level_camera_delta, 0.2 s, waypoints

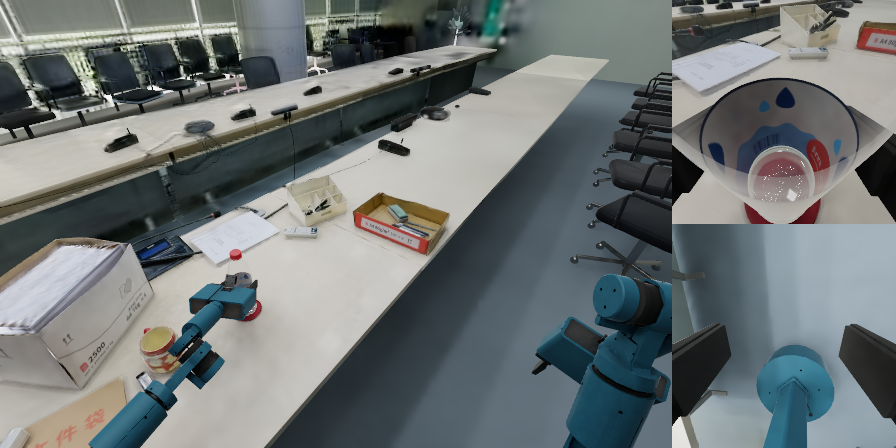R 425 593 320, 0 97 24, 71 17 -68, 72. L -273 686 666, 13 37 92, 99 0 -14, 72. Base. Camera 797, 0 58 82, 100 0 0

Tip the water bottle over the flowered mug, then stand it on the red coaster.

R500500500500500500500 L498494493500500499500 B500500500
